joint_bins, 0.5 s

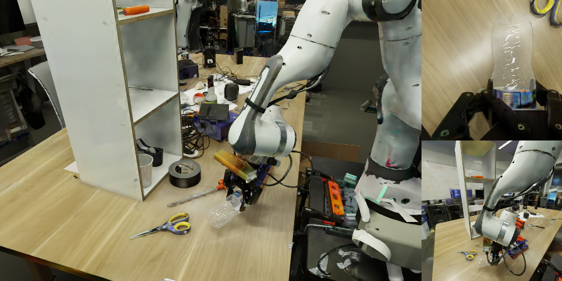R joints 22 22 7 -142 82 176 66, 432 180 68, 18 24 -95, 87 -50 4, 56. Camera 258 896 726, 29 -82 -50, -94 -34 0

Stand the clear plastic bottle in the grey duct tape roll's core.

128 128 127 128 123 127 127 50
